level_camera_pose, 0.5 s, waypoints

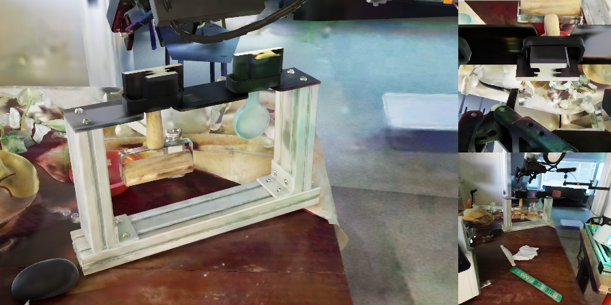R -101 234 759, -24 83 49, -90 0 -44, 88. Camera 610, 0 48 88, 100 0 0
R475558440476583549410500456088

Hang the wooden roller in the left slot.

R478556436478585547411502455088
